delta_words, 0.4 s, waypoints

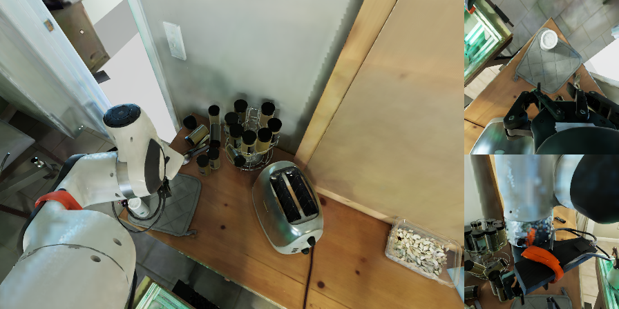R -206 719 296, 1 100 2, -36 -1 93, 67. Camera 853, 0 88 48, 100 0 0

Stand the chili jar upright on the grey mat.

R right 53 down 4 away 55 tipnear 1 ccw 1 tipleft 1 open 1
